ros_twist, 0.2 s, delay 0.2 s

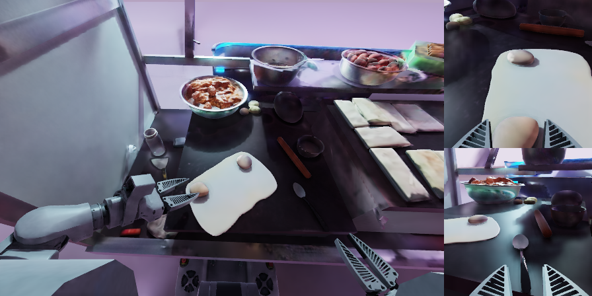R 154 -324 55, 92 33 -22, 34 -94 0, 35. L 299 142 65, 54 -66 -53, -77 -64 0, 56. Base. Head 0 50. Camera 53 23 580, 64 2 -77, 3 -100 0

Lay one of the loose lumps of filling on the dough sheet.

right_twist: {linear: {x: 0.000, y: 0.000, z: 0.000}, angular: {x: 0.00, y: 0.00, z: 0.00}}
right_gripper: {position: 0.036}
left_twist: {linear: {x: 0.035, y: 0.012, z: 0.012}, angular: {x: -0.01, y: -0.04, z: 0.09}}
left_gripper: {position: 0.056}
cmd_vel: {linear: {x: 0.000, y: 0.000}, angular: {z: 0.00}}
head: {pan: 0.00, tilt: 0.00}
